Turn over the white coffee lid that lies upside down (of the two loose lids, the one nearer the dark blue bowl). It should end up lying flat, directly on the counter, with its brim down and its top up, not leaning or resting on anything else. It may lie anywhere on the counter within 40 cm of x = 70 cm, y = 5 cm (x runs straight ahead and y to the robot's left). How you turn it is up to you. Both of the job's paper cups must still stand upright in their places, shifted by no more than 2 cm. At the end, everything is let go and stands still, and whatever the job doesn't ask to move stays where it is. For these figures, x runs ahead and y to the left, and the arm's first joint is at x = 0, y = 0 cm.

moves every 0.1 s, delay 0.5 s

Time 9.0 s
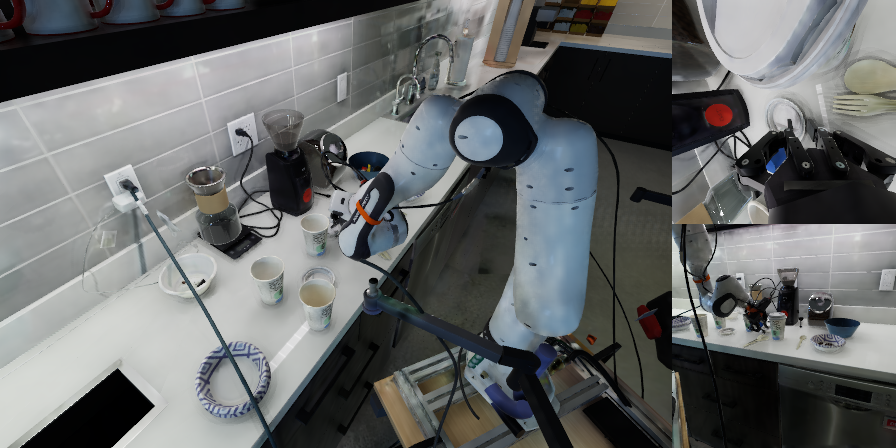C540 R502683461466581548549559436025e569552382

R500513494496500500491
R501513494496500500491
R501513494496501500491
R501513493496501500491
R501513493496501500491
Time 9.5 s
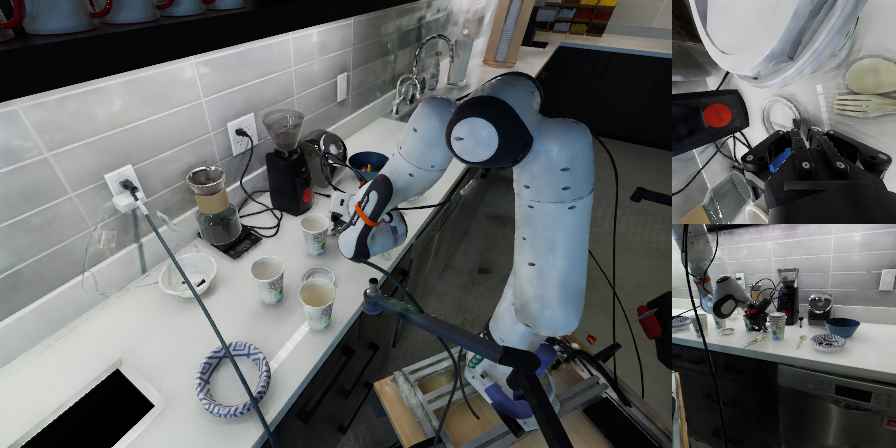C540 R502684462466580548549559436010e568553383

R501513493497500500491
R501513493497500499491
R501513493497500499491
R501513493497500499491
R501513493497500499491
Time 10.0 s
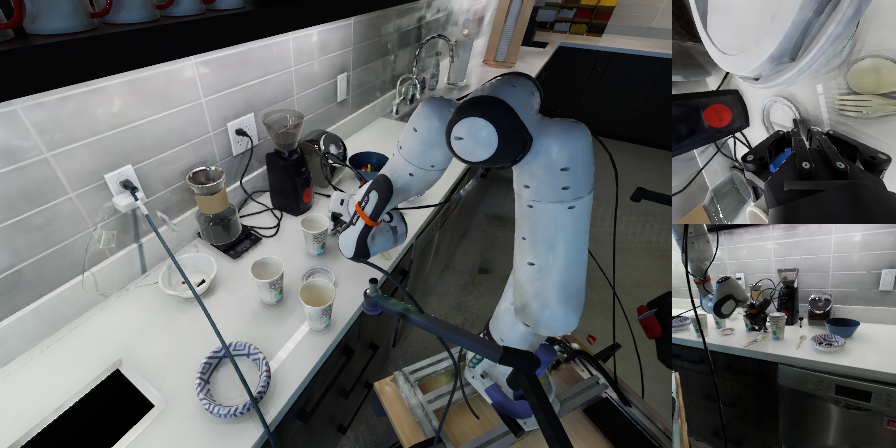C540 R501684462465580548549560436009e568553383

R501513493497500499491
R501513493497500499491
R501513493497500499491
R501513493497500499491
R501513493497500499491
R499496497490504500491
R496480502482507502491
R495471503476510503491
R496465503473511504491
R497462502474511505491
R496463500475511506491
R495466500475511506491
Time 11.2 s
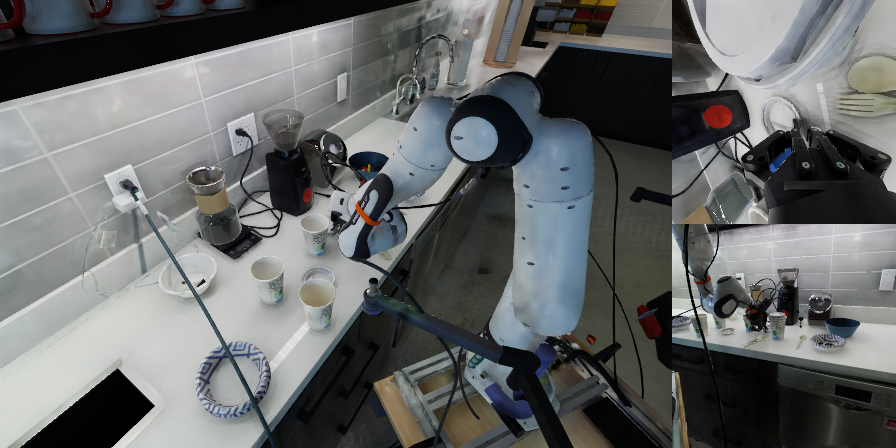C540 R501684462465581547547558434009e569553383

R494470500475512506491
R494473502475512506491
R494475504475512506491
R494477506475512506491
R494479508475512506491
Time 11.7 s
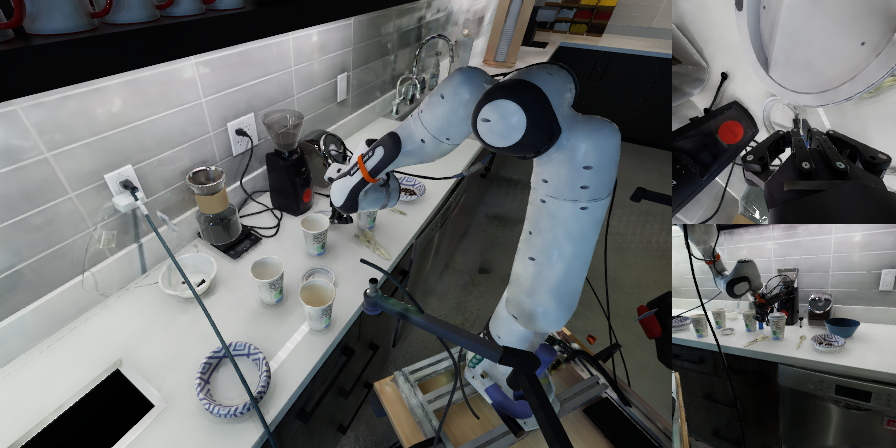C540 R500675466467591524534535413009e579548382

R494483511475511505491
R494486513475511505491
R494488515475512505491
R495489516475512505491
R495489516475512505491
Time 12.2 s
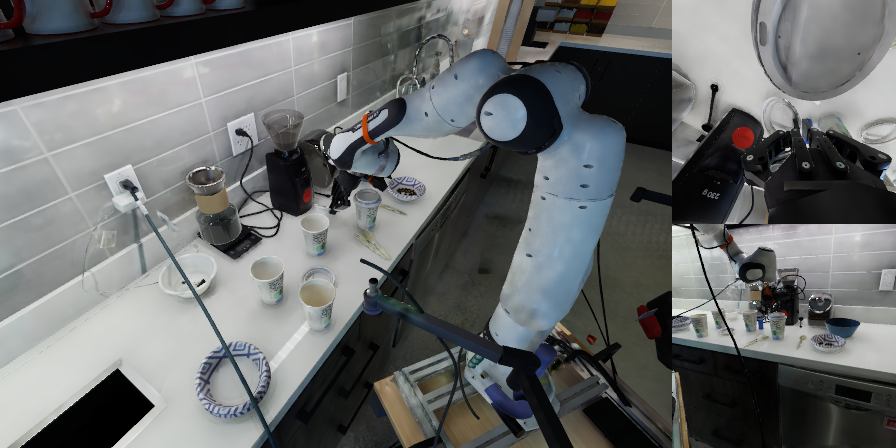C540 R499667467463593503520511403009e582548384

R495488517475511505491
R496488517474511505491
R496487517474511505491
R497488518474511505491
R497488518475511505491
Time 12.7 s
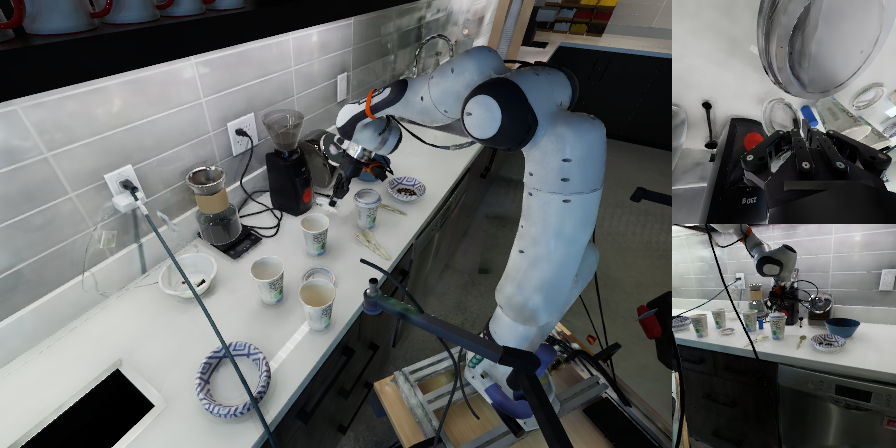C540 R498663471456588481505481402009e581551392

R497490517475511505491
R497490517475511504491
R498492516474511504491
R498493515474511505491
R498495515474511505491
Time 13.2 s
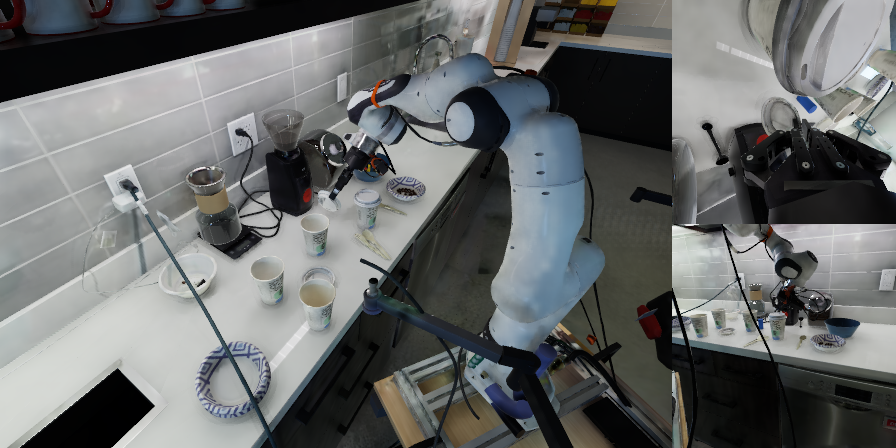C540 R498660477445574461492449414009e580560404

R498496514474511505491
R498498513474510505491
R498499512474510506491
R498500511475510506491
R499500510476509506491
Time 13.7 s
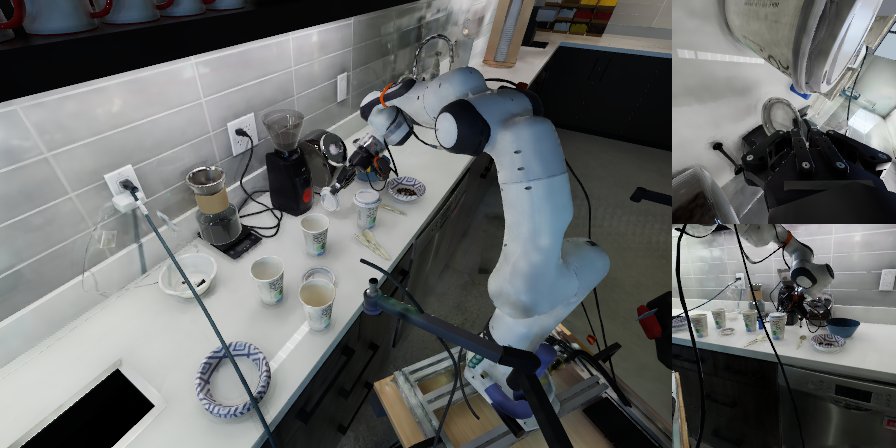C540 R499660483434556450484425436009e580569415

R499497507481507504491
R498496505484505504491
R498495504486504503491
R498497503487504503491
R498499502487504502491
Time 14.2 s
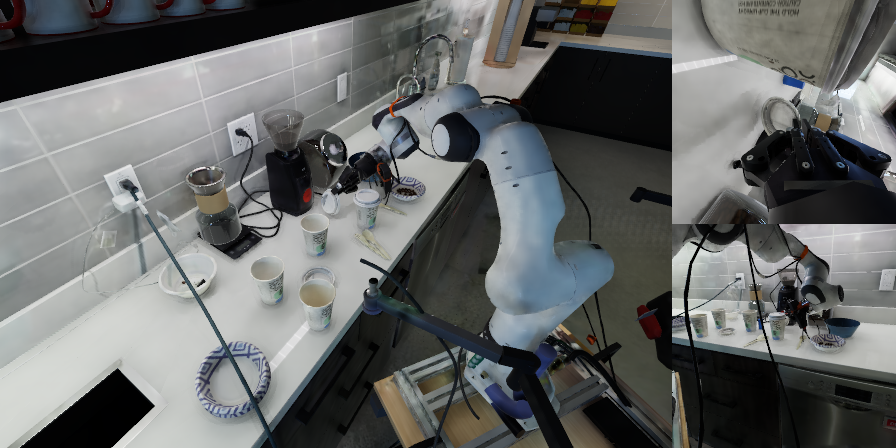C540 R500664487423536447482409464009e583579424

R499500502488503502491
R499500501491501501491
R499500499495500501491
R500499498497499501491
R500499497497499502491
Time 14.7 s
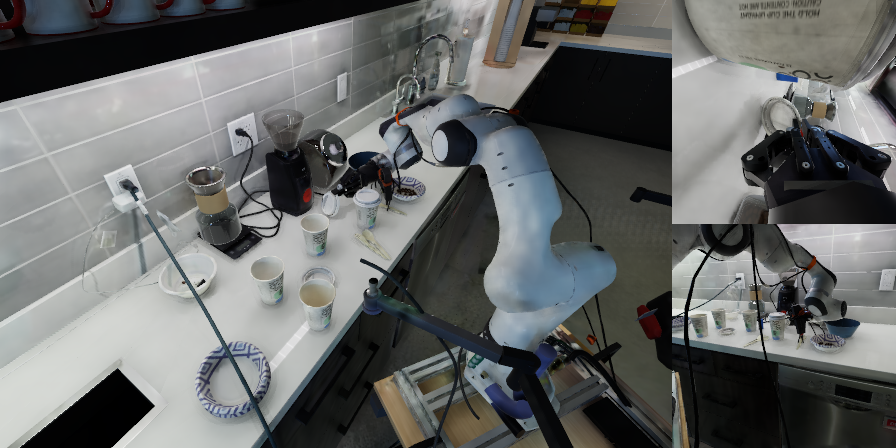C540 R500665490418524449484403481009e585585428

R500499497497499502491
R500499497497499502491
R500499497498499502491
R500499498498499502491
R504500500498499501521
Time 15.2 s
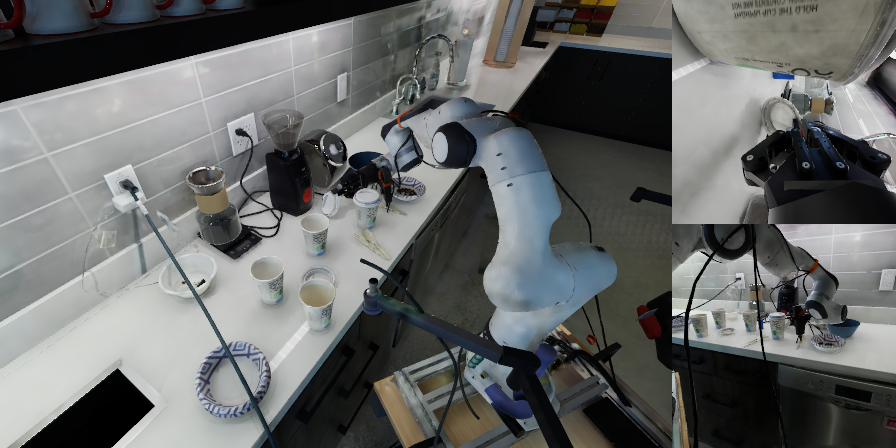C540 R499666491416520450483402489009e586587429

R509500503499499500521
R513504505502499495521
R516508507505499490512
R518514507509499484500
R517517507511499480500
R515518504512498478500
R513516502512498477500
R512514500512499477500
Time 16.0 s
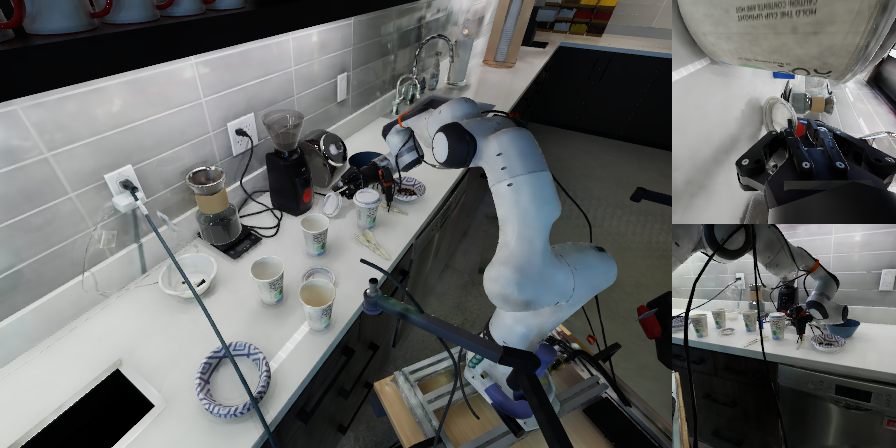C540 R500666491416520450483402489027e586587430

R513513499511500478500
R518508499509500482500
R522504501507500485500
R528498504505501489500
R532493507503501491500
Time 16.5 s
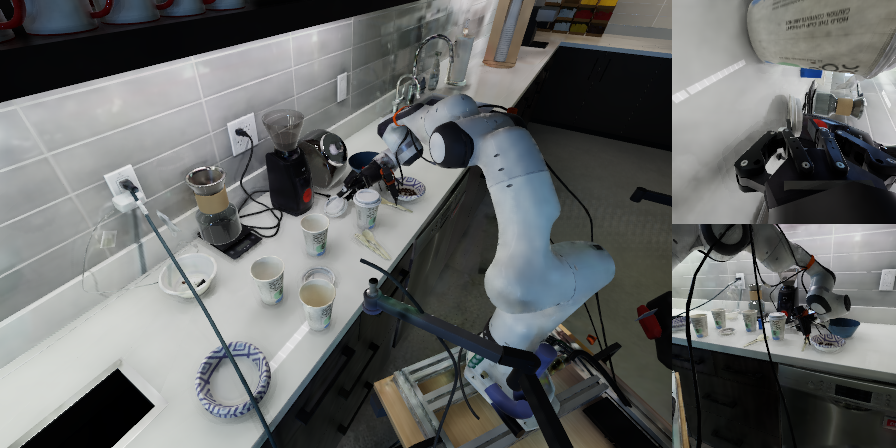C540 R505675496422542453465409477031e584585428

R532478507502501494500
R530465507501501495500
R526447505500500497540
R523433502498499497540
R519429500498499498540
